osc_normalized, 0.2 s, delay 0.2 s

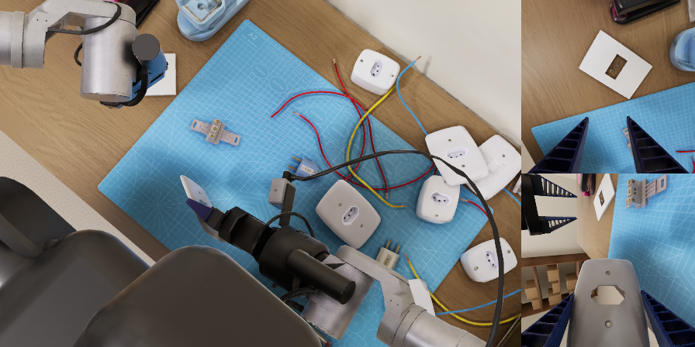R 185 129 118, -5 88 -48, 15 -47 -87, 84. L 274 358 110, 9 17 -98, 97 -25 5, 50. Camera 152 -17 1127, 14 11 -98, 64 -77 0

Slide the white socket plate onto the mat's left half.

[0.000, 0.000, 0.002, -0.028, 0.579, -0.314, -0.33, -0.059, -0.103, 0.037, -0.230, 0.034, 0.041, -0.57]
